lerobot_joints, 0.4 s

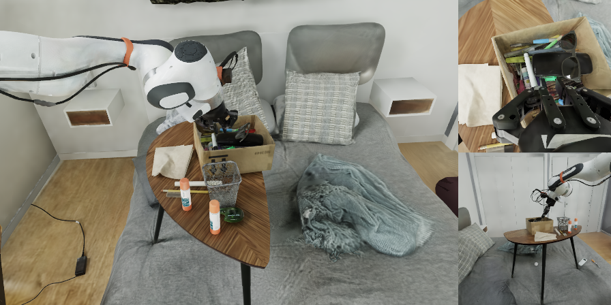R joints -9 43 10 -70 18 131 111, 837 35 138, 37 33 -87, 82 -56 13, 23. Camera 462 -728 652, 38 72 -58, 88 -47 0
{"j1.pos": -8.6, "j2.pos": 42.8, "j3.pos": 9.5, "j4.pos": -70.3, "j5.pos": 18.2, "j6.pos": 130.8, "j7.pos": 111.4, "grip.pos": 26}

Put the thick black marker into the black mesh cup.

{"j1.pos": -12.3, "j2.pos": 48.1, "j3.pos": 12.2, "j4.pos": -60.3, "j5.pos": 19.8, "j6.pos": 117.4, "j7.pos": 105.4, "grip.pos": 26}
